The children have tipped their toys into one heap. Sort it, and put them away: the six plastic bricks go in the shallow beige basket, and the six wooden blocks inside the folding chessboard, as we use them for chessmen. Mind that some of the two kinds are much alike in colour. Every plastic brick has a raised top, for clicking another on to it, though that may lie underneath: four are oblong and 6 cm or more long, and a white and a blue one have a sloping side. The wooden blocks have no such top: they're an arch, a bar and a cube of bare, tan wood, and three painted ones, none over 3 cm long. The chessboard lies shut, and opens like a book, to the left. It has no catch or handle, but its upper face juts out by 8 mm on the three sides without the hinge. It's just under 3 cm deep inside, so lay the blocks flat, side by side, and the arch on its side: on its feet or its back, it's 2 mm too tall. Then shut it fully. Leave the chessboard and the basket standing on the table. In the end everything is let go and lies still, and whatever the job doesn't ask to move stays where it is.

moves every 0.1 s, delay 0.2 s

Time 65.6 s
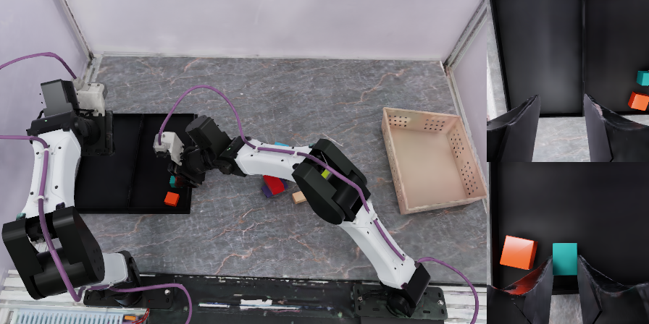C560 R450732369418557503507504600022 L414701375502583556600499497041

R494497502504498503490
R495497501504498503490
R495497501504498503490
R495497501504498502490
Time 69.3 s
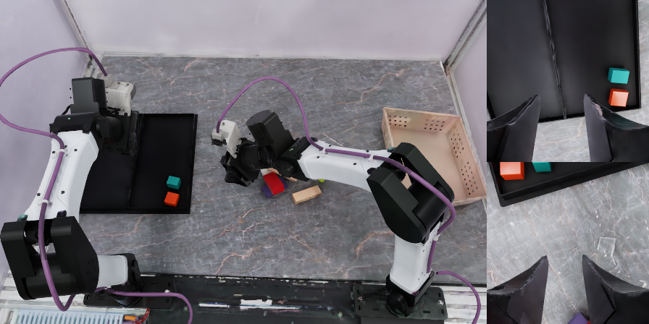C560 R487718368423560523531504595034 L430701376509583555598501482041

R541488506498512499500 L529512486495505502500
R551492503496514497500 L537513486495508503500
R542493504496512497500 L530513487495507502500
R541491505497512498500 L527515487495506502500
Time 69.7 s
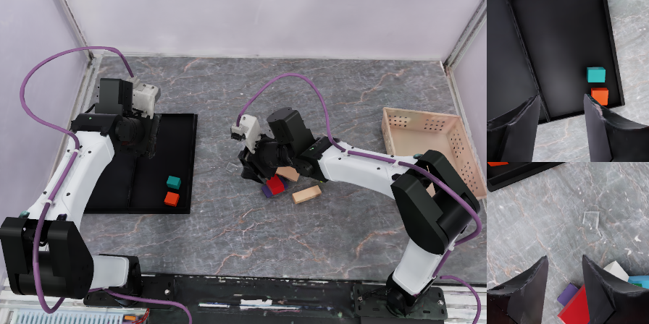C560 R500715369427561530541504591034 L443702375514584553595502470041

R542492504497512498500 L528516488494505503500
R551496501495514497500 L536517488494508503500
R543495501496512497500 L530515489494506503500
R542493502496512497500 L527512492496506503500
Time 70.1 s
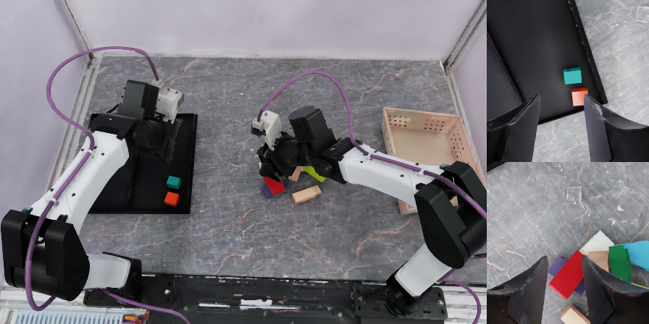C560 R509713370430562535548504588034 L452703373518585550593503463041

R543495500496512497500 L528508495497505503500
R551498499494513496500 L536507495498508503500
R543499499495511497500 L530504497498506502500
R542497499495511497500 L529504497498506501500
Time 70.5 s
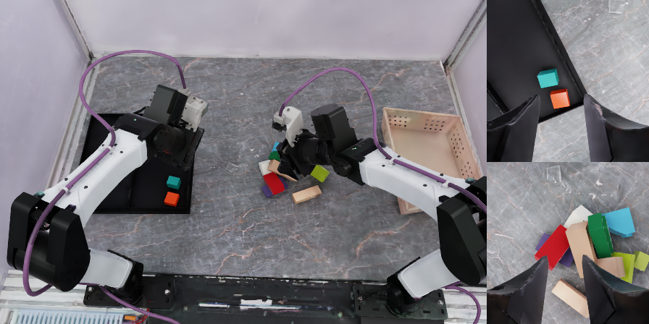C560 R521710370434563541557505582034 L463707370520588544589503454041

R542499497495510497500 L530504498499506502500
R550500496494511496500 L538505497499508502500
R541499496496509497500 L531505496499507502500
R540498495496508497500 L530505497499507502500
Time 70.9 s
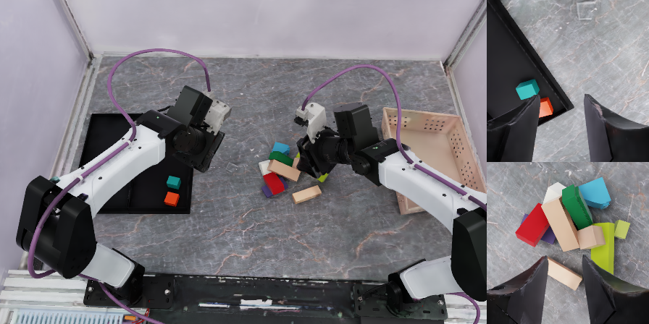C560 R535708371442566548567506574034 L476708369524589539583502444041

R540499493495507497500 L530504499499507502500
R547500494494509497500 L538504499499509502500
R540500494495507497500 L531504497499507502500
R538499493495506498500 L530506495498507502500
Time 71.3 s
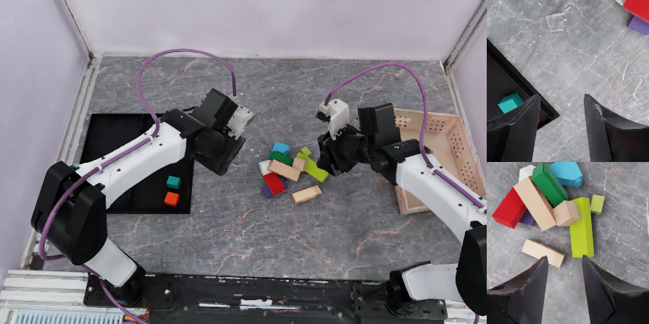C560 R545707372447567552573506568034 L484710368526590536578502437041

R538498492495506498500 L530506496498507502500
R545497493495508498500 L537506496498509502500
R536496495496507498500 L529507494498508503500
R534493495497506498500 L528508492497508503500
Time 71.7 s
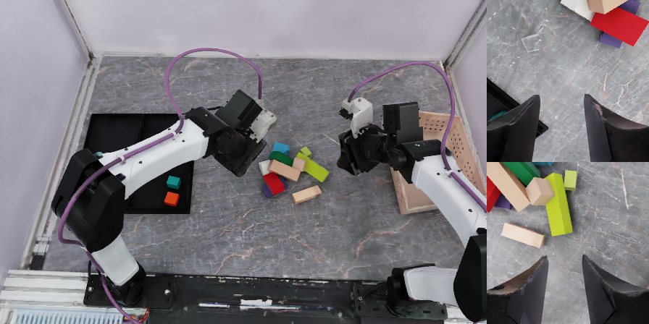C560 R557707372453570554579506561034 L496711368529590532572502431041

R535491496497506498500 L528507492497508504500
R543487497498508499500 L536508493497510504500
R536485500499507499500 L528508492498509504500
R534484500500506499500 L526509491497510504500
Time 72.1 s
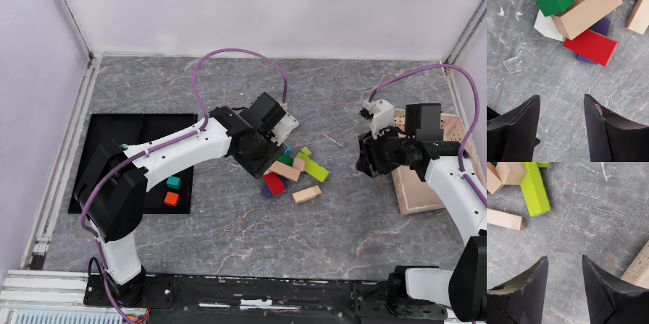C560 R569708370460573555585507553034 L507712367530591529566502425041

R534485499499505499500 L525509491497510504500
R542485499499507499500 L534509492497512504500
R535487500499506499500 L527509490497511503500
R533490499498506499500 L527511487496512504500
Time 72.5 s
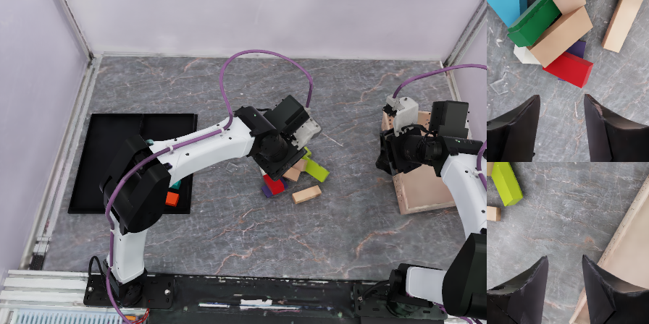C560 R581705370466574558589505545034 L518714367531591526560503420041

R533492498496505500500 L525512487495512505500
R537492499496507500500 L530511490496513504500
R535491500497507500500 L526511489496512504500
R519493498498503500500 L518515487495511505500
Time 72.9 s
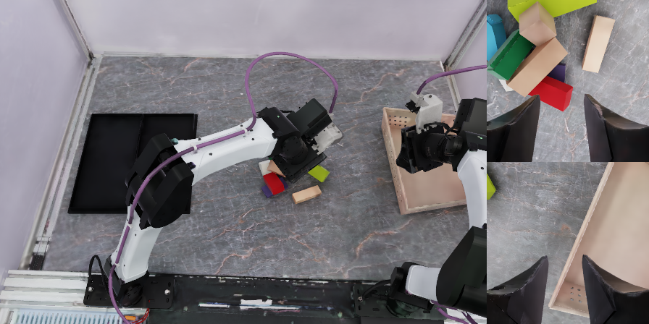C560 R592703370473575561593504537034 L528716366532592523552502415041

R507495497 L511515488495510505500
R502495498 L509515490496509504500
R501495499 L506515490496508504500
R500494500 L505513490497507503500
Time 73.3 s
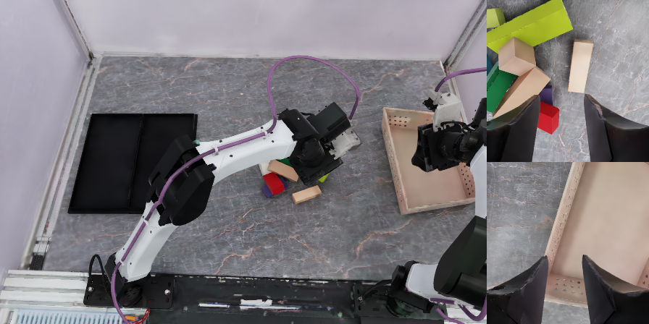C560 R599703370477576561595503532034 L537720365533593518545502411041

R500494500 L506510491497507502500
R500495500 L505509491497506502500
R500498499 L506508492497506502500
L506509491497506502500
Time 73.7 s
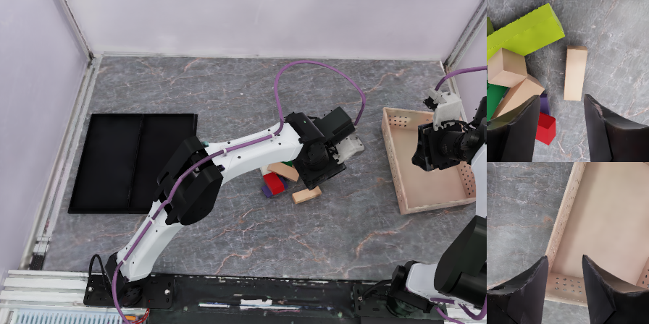C560 R599702370476576561594503533034 L539723364532593516542501409041

L503509491497506503500
L500507490497505503500
L498505491498504503500
L497504491498504502500
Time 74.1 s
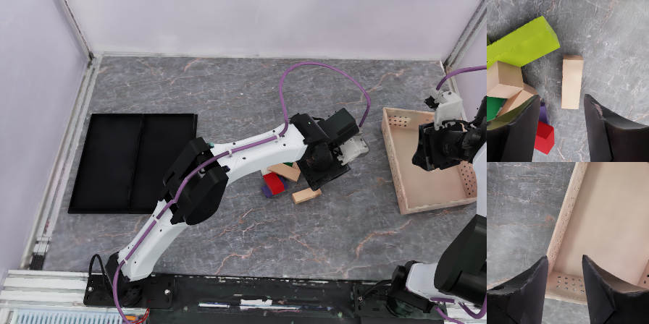C560 R599702370475576560594505533034 L541724364532593515540501408041

L497504492498504502500
L497504492498504502500
L497503493498503502500
L497503494498502502500
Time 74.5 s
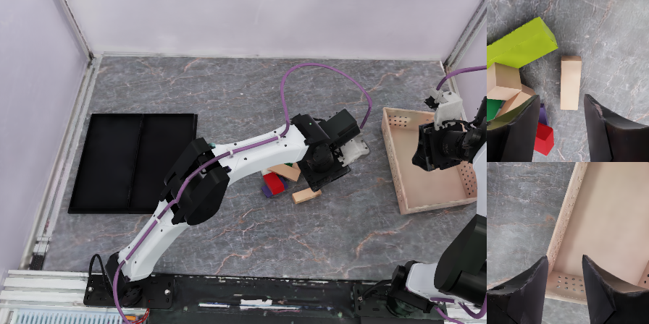C560 R599702370475576560594505533034 L541725363532594514539501408041

L497503495
L497503498
L498502499
L498502500
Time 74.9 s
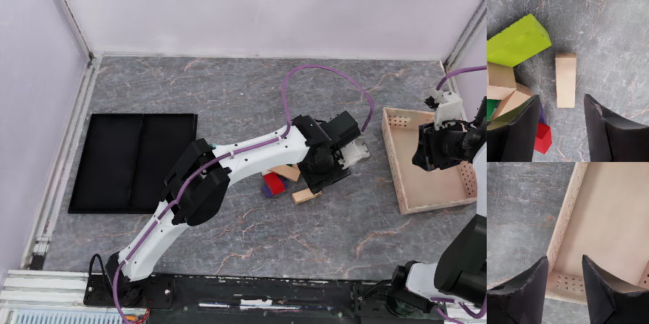C560 R599702370475576560594505533034 L541725362531594512536500407041

L498502500
L498502500
L499502500
hold
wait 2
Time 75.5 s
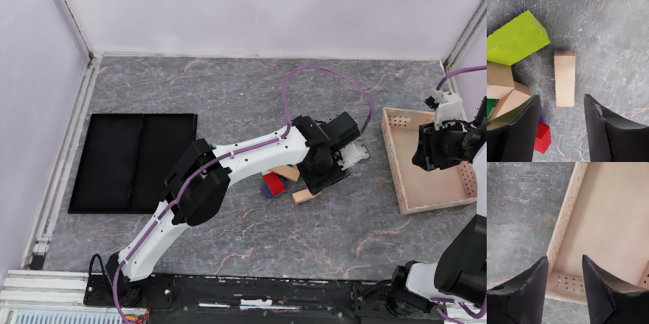C560 R599702370475576560594505533034 L541725362531594512536500407041

L500509500
L500517500
L500522500
L504518502
L508513504502500497500
L509511505502500496500
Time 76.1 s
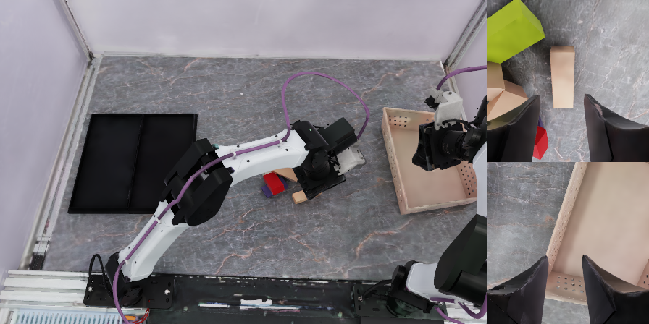C560 R599701370476576560594504533034 L538730360528596510536499407041

L509511505502500497500
L507512504501500497500
L507511504501500497500
L506511503501500497500
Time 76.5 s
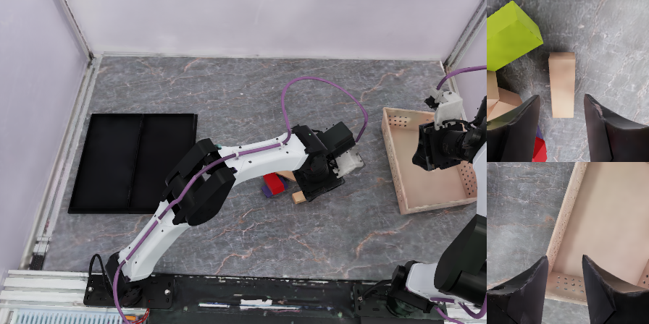C560 R599701370476576560594504533034 L539734360529595510536499407041

L506508503502500497500
L507506504502500497500
L507503504
L507501504
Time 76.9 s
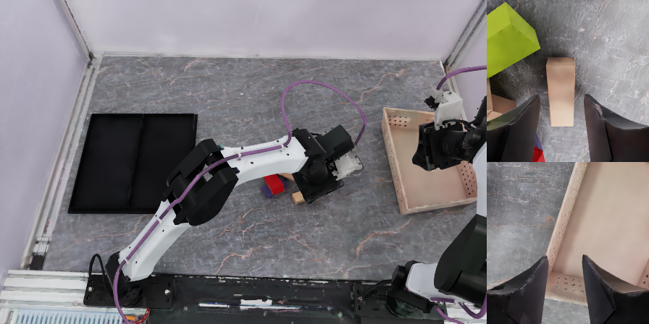C560 R599701370476576560594504533034 L539736360529595510536499407041

L506501504
L506501504
L505501503
L503501502
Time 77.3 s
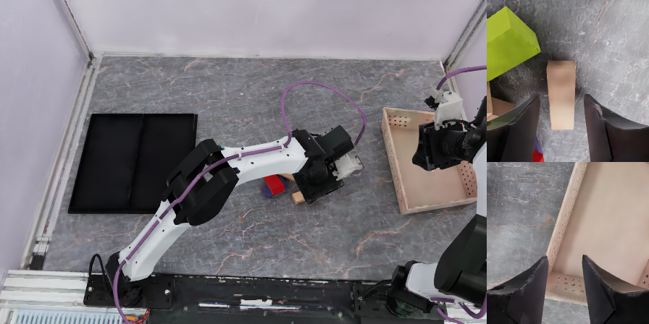C560 R599701370476576560594504533034 L540737361530595511536499407041

L502500501
hold
hold
hold
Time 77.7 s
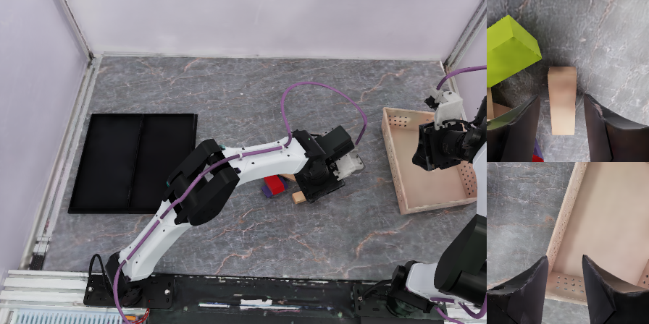C560 R599701370476576560594504533034 L540737361531594512536499407041

hold
L500499500500500501460
L500499500500500501460
L500499500500500501471
L500499500500500500477
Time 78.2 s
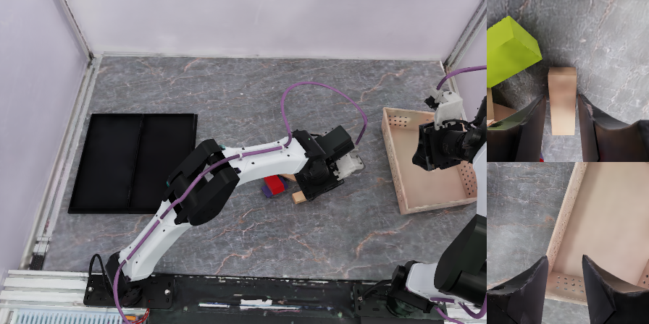C560 R599701370476576560594504533034 L541737361531594512536499407027

L500499500500500500477
L500499500500500500477
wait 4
L500487500
L499474500
L493458500
L487447499
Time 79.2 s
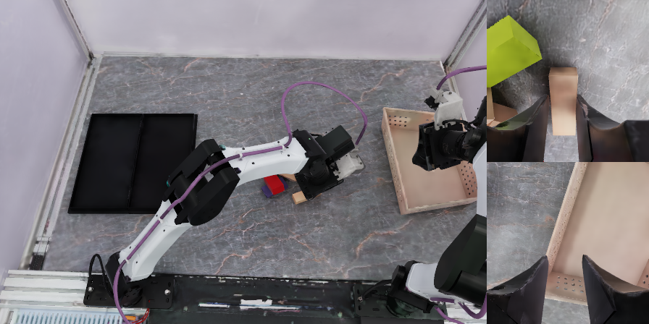C560 R599701370476576560594504533034 L541736361531594511536499407023

L471451498
L460452499
L454455499
L446467502
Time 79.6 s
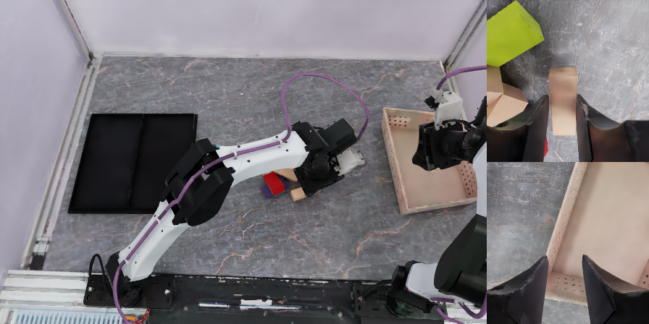C560 R599701370476576560594504533034 L538729360529595510535499406023

L445478503
L446486502
L450488502
L454487503502501496490
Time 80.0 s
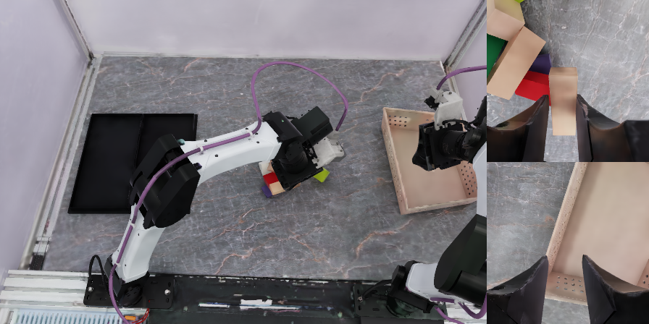C560 R599701370476576560594504533034 L523720360528595510536500407023

L455486504503501495490
L470487505503501495490
L469490504503501495490
L467493503502501495490
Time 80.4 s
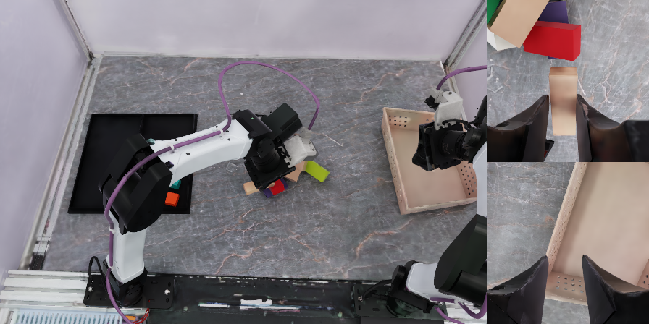C560 R599701370476576560594504533034 L507719360526596510537499407023

L456496500501501496490
L451495501502500496490
L452494502503501496490
L454496501503502496490
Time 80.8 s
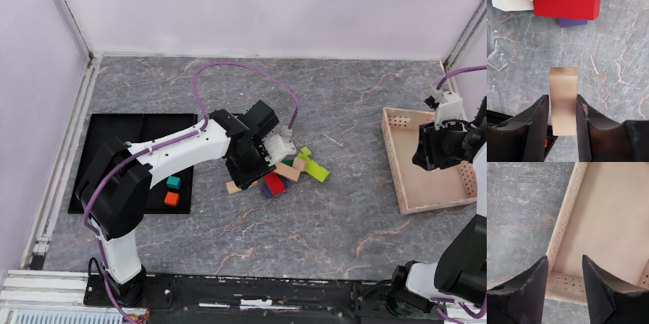C560 R599701370476576560594504533034 L496719360527596509537499407023

L469497501502502496490
L468499500502502496490
L466501499502503496490
L456503497501502496490
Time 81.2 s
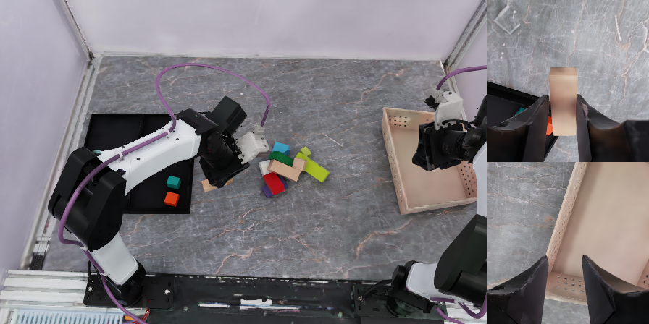C560 R599701370476576560594504533034 L483718361527596511538500408023

L467500498502502497490
L468501498502502497490
L467504496501503497490
L458507493500503497490
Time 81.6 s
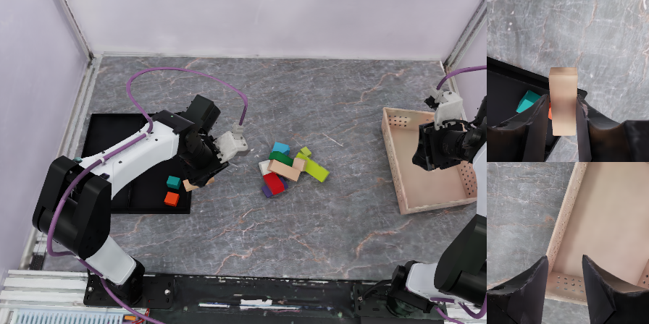C560 R599701370476576560594504533034 L472718362528595512539500408023

L466505496501502497490
L467505494501503497490
L468507492501504497490
L459511491500503497490
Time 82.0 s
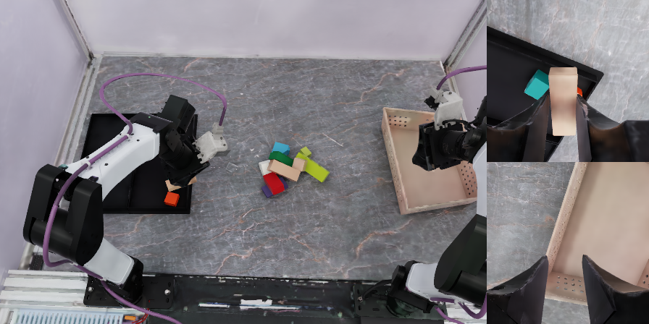C560 R599701370476576560594504533034 L461720363528595512539500408023

L468508493500502498490
L471512493500503497490
L475514492500504497490
L472518490500503497490
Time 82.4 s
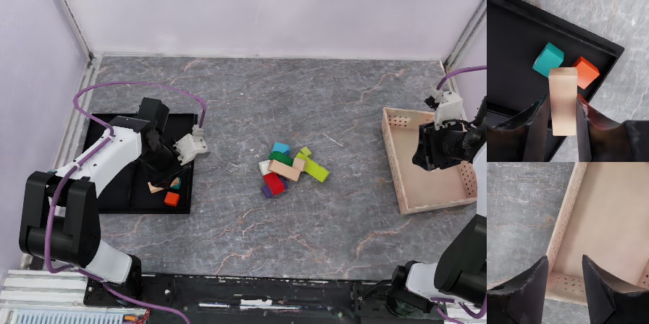C560 R599701370476576560594504533034 L449722363528595512540500408023

L472517493501502497490
L484518496502503497490
L493518497502503497490
L498520497501503497490
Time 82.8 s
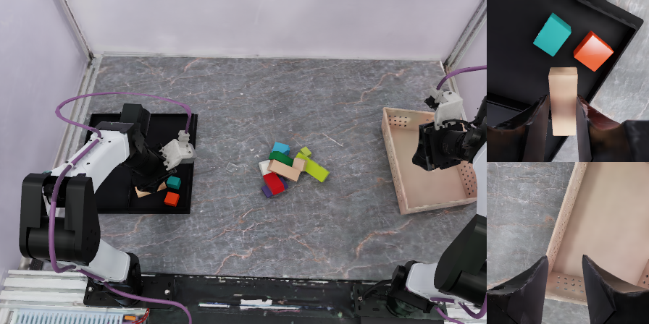C560 R599701370476576560594504533034 L440726362528595511539499408023

L499519497500502496490
L499516497500501496490
L499514497501500496490
L500514496501500497490
